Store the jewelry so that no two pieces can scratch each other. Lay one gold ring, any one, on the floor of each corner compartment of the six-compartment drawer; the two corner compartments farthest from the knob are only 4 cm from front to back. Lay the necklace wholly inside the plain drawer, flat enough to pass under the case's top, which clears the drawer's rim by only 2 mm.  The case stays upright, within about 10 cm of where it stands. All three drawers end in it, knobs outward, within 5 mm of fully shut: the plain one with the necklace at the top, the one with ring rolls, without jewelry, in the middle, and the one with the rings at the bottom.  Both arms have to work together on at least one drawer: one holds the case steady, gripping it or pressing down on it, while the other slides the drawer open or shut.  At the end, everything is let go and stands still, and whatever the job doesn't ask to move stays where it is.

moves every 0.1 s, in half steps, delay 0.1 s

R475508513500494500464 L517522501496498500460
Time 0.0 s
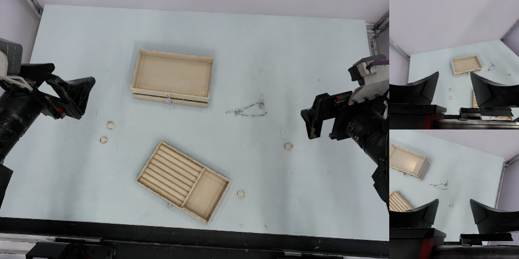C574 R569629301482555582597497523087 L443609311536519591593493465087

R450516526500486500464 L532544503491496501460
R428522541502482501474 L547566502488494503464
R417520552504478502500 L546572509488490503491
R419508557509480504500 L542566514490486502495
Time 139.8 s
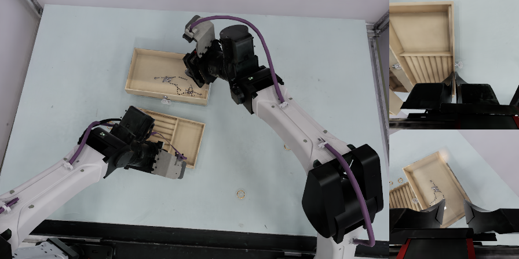C574 R498656342433550556563497578050 L470681282536593503476512404004

R520576474478502486500 L517478542513500490497
R520574474478502486500 L517478542513500490497
R518574473478502486500 L517478542513500490497
R518574473478502486500 L515478537513500490497
R518576473478502486500 L515480526510502491497
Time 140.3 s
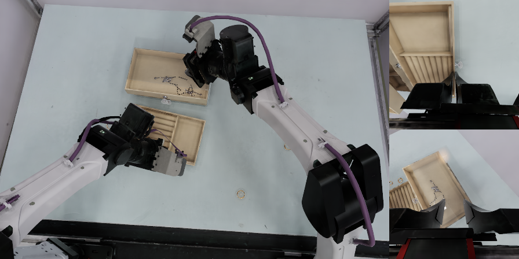C574 R498656342433550556563497578050 L471680285537593506476516404004

R520576474478502486500 L510486513507502494497
R520576474478502486500 L507492503
R520574474478502486500 L504494500
R518576473478502486500 L503494497
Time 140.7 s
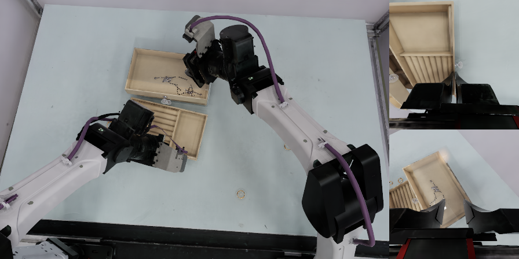C574 R498656342433550556563497578050 L472679287539592508476519405004

R518574473478502486500 L503494497
R518576473478502486500 L502494496
R520576474478502486500 L501496498
R520576474478502486500 L501496498
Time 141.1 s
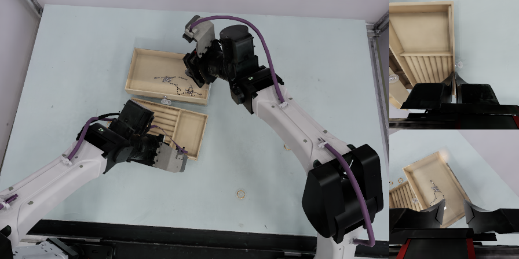C574 R498656342433550556563497578050 L472679287540591508476519405004

R520574474478502486500 L501496498
R518574473478502486500
R518576473478502486500
R518574473478502486500
R520574474478502486500
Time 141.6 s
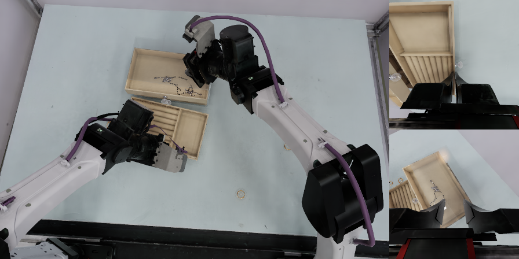C574 R498656342433550556563497578050 L472678287540591509476520405004

R520576474478502486500 L499502497
R520574474478502486500
R518574473478502486500
R518576473478502486500 L499502497
R518576473478502486500 L496506500498498504497
R520574474478502486500 L494510504499496508497
R520574474478502486500 L494508508499496508497
R520574474478502486500 L496508516499496508497
R518574473478502486500 L495508517499496508497
R518576473478502486500 L494508515499496508497
R518576473478502486500 L491510511496496509497
R520574474478502486500 L490508513496496509497
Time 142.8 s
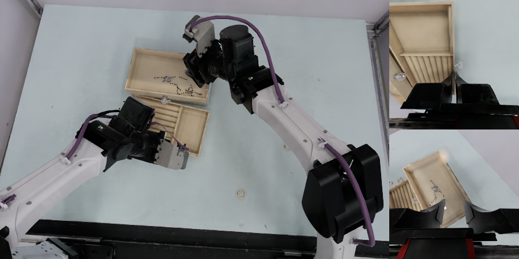C574 R498656342433550556563497578050 L473677289540591510476520405004

R520574474478502486500 L490506518497498507497
R520576474478502486500 L491508522499498508497
R518576473478502486500 L492508525499498506497
R518576473478502486500 L493506527499498506497
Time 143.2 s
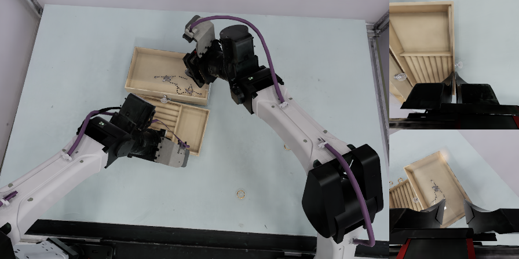C574 R498656342433550556563497578050 L473676290539592508477519405004

R518574473478502486500 L494506530501498507497
R520574474478502486500 L493506527
R520576474478502486500 L492506529
R520576474478502486500 L491506531
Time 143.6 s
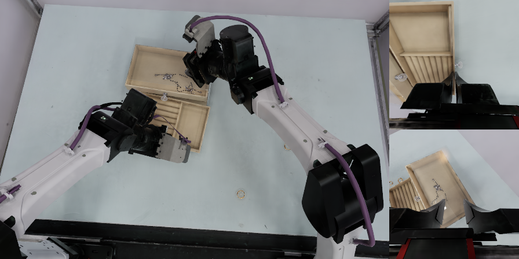C574 R498656342433550556563497578050 L474676292539592508477518404004

R518576473478502486500 L490506528
R518576473478502486500 L486508527
R518574473478502486500 L483508525
R520576474478502486500 L478508526
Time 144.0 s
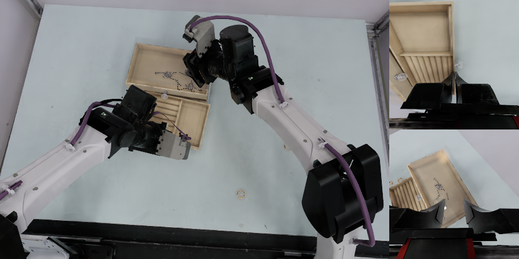C574 R498656342433550556563497578050 L473676294538592508477518404004

R520576474478502486500 L478508526
R520574474478502486500 L482508523
R518574473478502486500 L487508521
R518576473478502486500 L490508519
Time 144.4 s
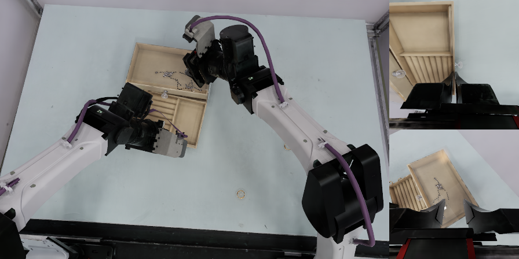C574 R498656342433550556563497578050 L471676295538592508477518404004

R518576473478502486500 L492508518
R520576474478502486500 L492508518
R520574474478502486500 L492508518
R520576474478502486500 L492508518
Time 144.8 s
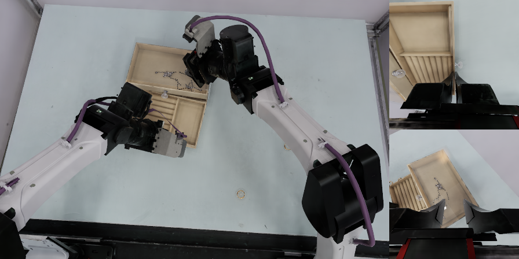C574 R498656342433550556563497578050 L471676295538592508477518404004

R518576473478502486500 L494506515
R518576473478502486500 L494504508
R518574473478502486500 L495502507
R520576474478502486500 L496502505
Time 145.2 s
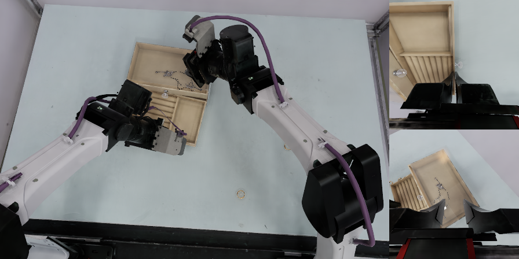C574 R498656342433550556563497578050 L471676296537592508476518405004

R520576474478502486500 L497502503
R520574474478502486500 L497502503
R518574473478502486500 L495502502
R518574473478502486500 L497502501
R518576473478502486500
R520576474478502486500 L498502504
R520574474478502486500 L498500506
R520574474478502486500 L501500509500496500497
R518576473478502486500 L503498508498494499497
R518576473478502486500 L505498509498492499497
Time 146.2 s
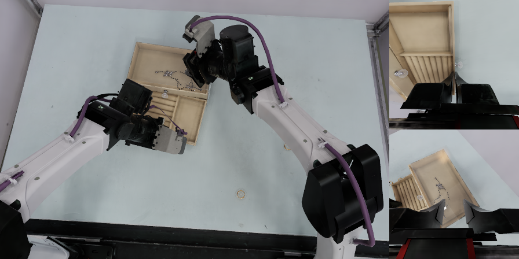C574 R498656342433550556563497578050 L471677298537592509476519405004

R518576473478502486500 L508496508498490499497
R520576474478502486500 L508496506498488499497
R520574474478502486500 L510496507498488499497
R520576474478502486500 L512496503500488500497
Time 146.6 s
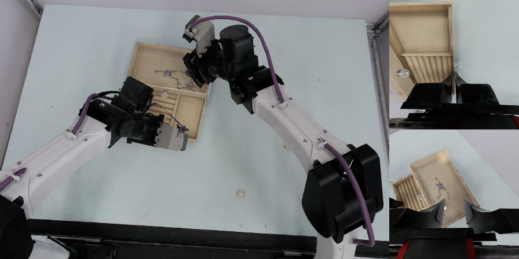C574 R498656342433549556563497578050 L472677299537592509479518404004

R519576471478502486500 L514496504500488500497
R518574473478502486500 L514498504500488500497
R518576473478502486500 L514498504500490500497
R520574474478502486500 L514500504500492500497
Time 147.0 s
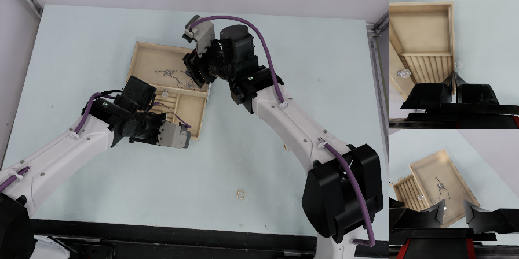C574 R498656342433549556563497578050 L473677300537592511482518403004

R520576474478502486500 L512500503
R520574474478502486500 L508500501
R519576471478502486500 L507500499
R519576471478502486500 L507500499
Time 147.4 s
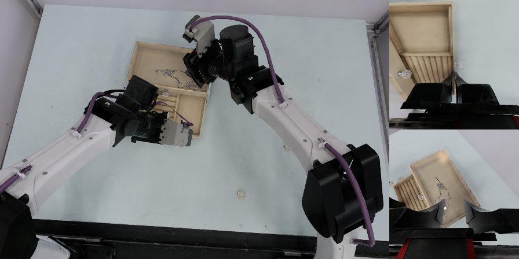C574 R498656342433549556563497578050 L473677300537592511484518403004

R519576471478502486500 L507500499
R520576474478502486500 L507500499
R520576474478502486500 L507498499
R520576474478502486500 L505498498
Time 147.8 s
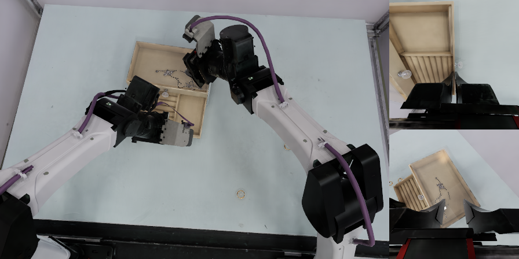C574 R498656342433549556563497578050 L474677300536592512485519403004

R519576471478502486500 L503498497
R519576471478502486500
R519576471478502486500
R521576472478502486500
R520576474478502486500
R521576472478502486500 L501500498497502501497
R519576471478502486500 L501500498496502500497
R519576471478502486500 L501500498493504501497
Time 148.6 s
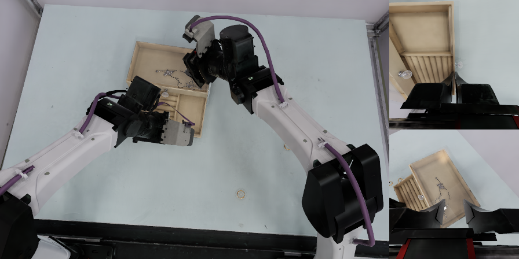C574 R498656342433549556563497578050 L474677300536593512485518403004

R519576471478502486500 L499498497491504501497
R520576474478502486500 L500498500489504500497
R521576472478502486500 L498496499489504500497
R520576474478502486500 L497496501489506500497
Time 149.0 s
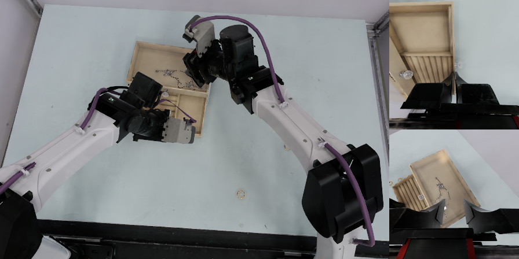C574 R498656342433549556563497578050 L474675300535593508486514402004

R519576471478502486500 L498498504491506501497
R519576471478502486500 L497498507492506499497
R519576471478502486500 L496498509492506499497
R521576472478502486500 L498498510492506499497
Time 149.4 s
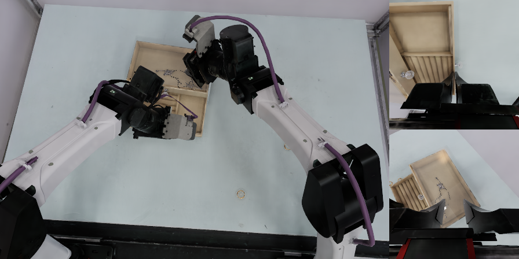C574 R498656342433549556563497578050 L475674300534594505486510401004

R521576472478502486500 L496500509494508498497
R519576471478502486500 L497504507496508498497
R519576471478502486500 L496506505499508497497
R519576471478502486500 L496506505501508498497
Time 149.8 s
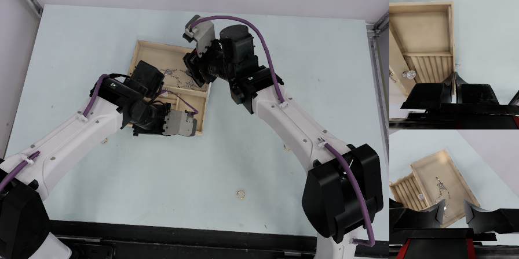C574 R498656342434549556563497577050 L475673301533594502486507401004

R519576471478502486500 L496508505501508498497
R519576471478502486500 L496508505501508498497
R519576471478502486500 L498506504501508498497
R521576472477502488500 L499506502501506498497
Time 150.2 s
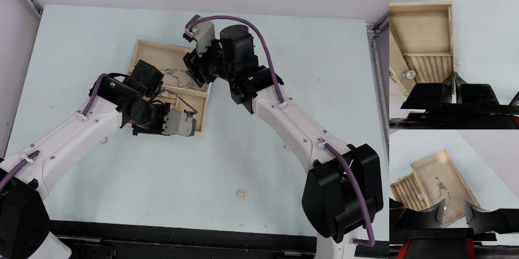C574 R498656342434549556563497577050 L474673301533594502485507401004

R520576469475502487500 L502504501
R520576469475502487500 L503504499
R518576468475500487500 L503504497
R518576468475500487500 L503504497
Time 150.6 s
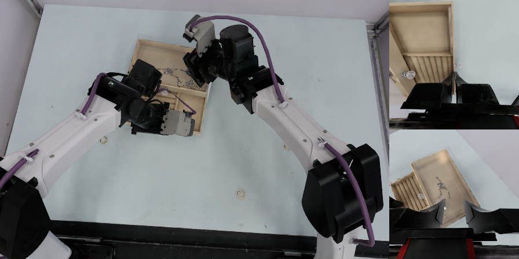C574 R498656342434549557564497577050 L474674302534594502483508402004

R518576468475500487500 L503504497
R516576468477500488500 L503504497
R516576468475500487500 L503504497
R516576468475500487500 L503504497
R516576468475500487500 L503504499
R518576468475500487500 L503504497
R518576468475500487500 L503504499499500497497
R518576468477500488500 L501504498
R516576468475500487500 L501502494498500495497
R516576468475500487500 L498502488494498493497
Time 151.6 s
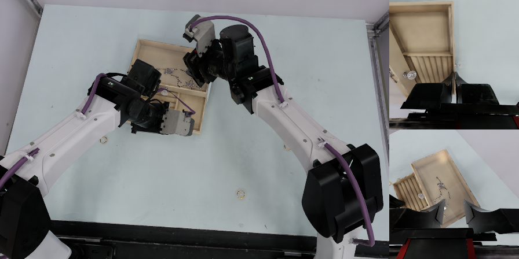C574 R498656342434549557564497577050 L474674303535594503482510402004

R516576468475500487500 L499500487493498495497
R516576468477500488500 L500496485492498494497
R516576468475500487500 L499496482489498495497
R518576468475500487500 L498494480489498495497
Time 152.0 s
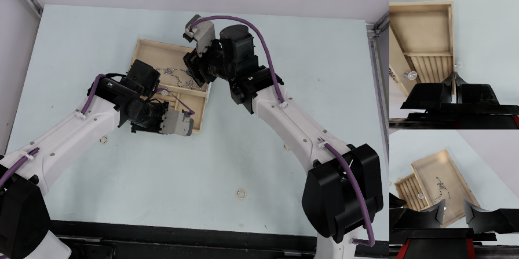C574 R498656342434549557564497577050 L474675304535593504482511402004

R518576468475500487500 L497494481489500495497
R518576468475500487500 L497494481491500496497
R516576468477500488500 L496494483490502498497
R516576468475500487500 L496494483490502498497
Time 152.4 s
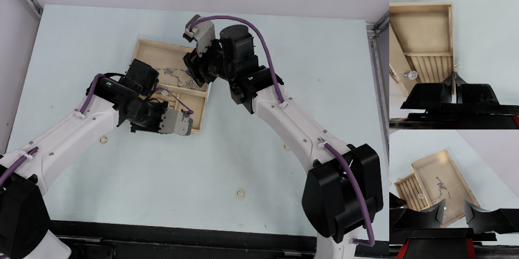C574 R498656342434549557564497577050 L473675304536593503481511402004

R516576468475500487500 L496494483489502500497
R516576468475500487500 L496494483489500500497
R516576468477500488500 L496494483489500500497
R516576468477500488500 L496494483489500500497
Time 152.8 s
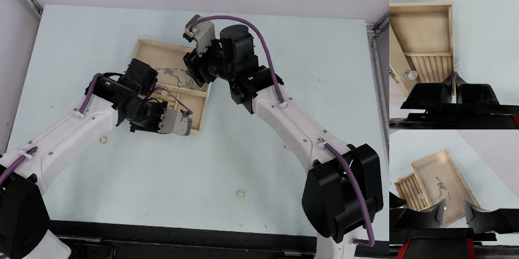C574 R498656342434549557564497577050 L473675304537593503481511403004

R518576468475500487500 L499494482489500500497
R518576468475500487500 L498496484491498501497
R518576468475500487500 L499498487491498501497
R516576468475500487500 L500500489494498499497
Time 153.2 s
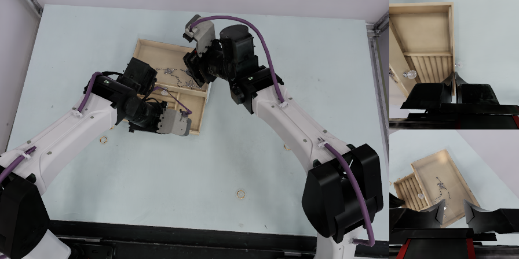C574 R498656342434549557564497577050 L473674303537593501480509402004

R516576468475500487500 L501500492
R516576468477500488500 L501502494
R518576468475500487500 L500502496
R516576468475500487500 L502502496
R516576468475500487500 L502502496
R516576468475500487500
R518576468475500487500
R518576468477500488500
R516576468475500487500
R516576468475500487500
R516576468477500488500
R518576468475500487500
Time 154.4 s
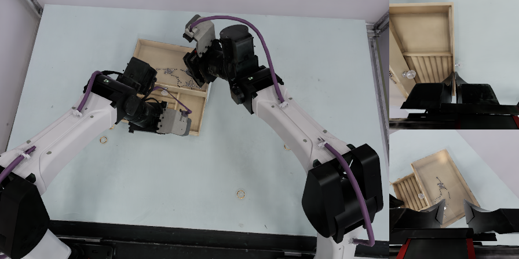C574 R498656342434549557564497577050 L473674302537593500481507402004

R518576468475500487500
R516576468475500487500
R516576468477500488500 L498500499
R516576468477500488500 L497498503498502504497
R518576468475500487500 L498498506
R516576468475500487500 L498496510497502503497
R516576468475500487500 L498496514
R516576468475500487500 L498496519497504503497
R518576468475500487500 L499496523
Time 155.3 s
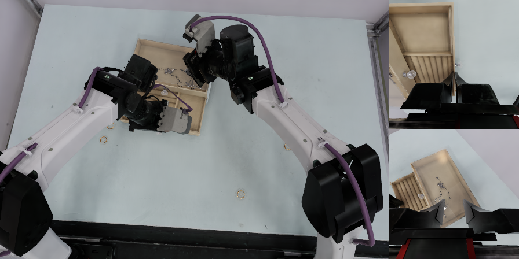C574 R498656342434549557564497577050 L473673303537593496481504402004

R518576468475500487500 L499498528500504504497
R516576468475500487500 L498500525503504503497
R516576468475500487500 L499500528505504504497
R516576468475500487500 L499500532505504504497
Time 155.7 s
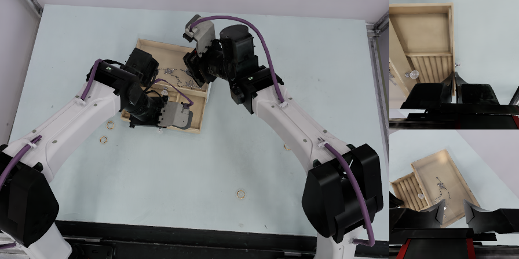C574 R498656342434549557564497577050 L474672304537593493482500402004

R518576468475500487500 L499500532507506505497
R518576468475500487500 L499502534507506503497
R518576468475500487500 L497502533509506504497
R516576468475500487500 L497502532509506504497
